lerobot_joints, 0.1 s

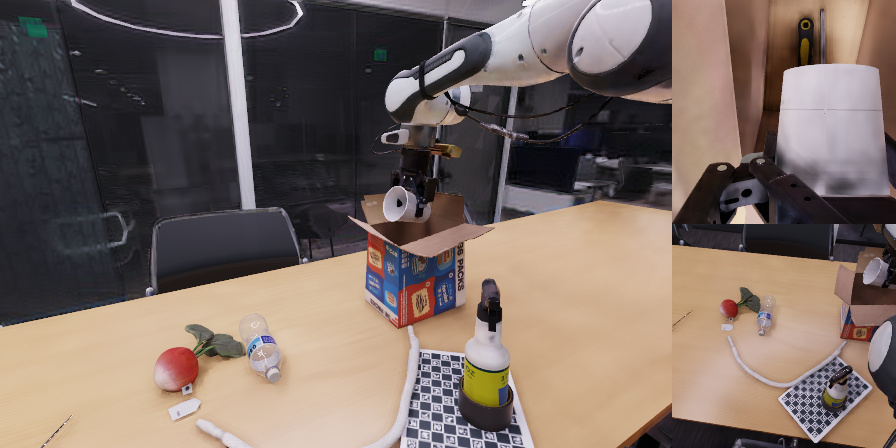R joints -11 39 6 -67 0 108 -104, 748 -70 275, 3 5 -100, -99 -13 -4, 73. Camera 56 434 501, 88 -38 -29, -40 -92 -2
{"j1.pos": -10.7, "j2.pos": 39.1, "j3.pos": 6.3, "j4.pos": -67.0, "j5.pos": 0.3, "j6.pos": 107.5, "j7.pos": -104.4, "grip.pos": 82}

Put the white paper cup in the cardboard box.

{"j1.pos": -11.2, "j2.pos": 39.5, "j3.pos": 6.3, "j4.pos": -72.8, "j5.pos": 0.7, "j6.pos": 113.9, "j7.pos": -104.6, "grip.pos": 82}
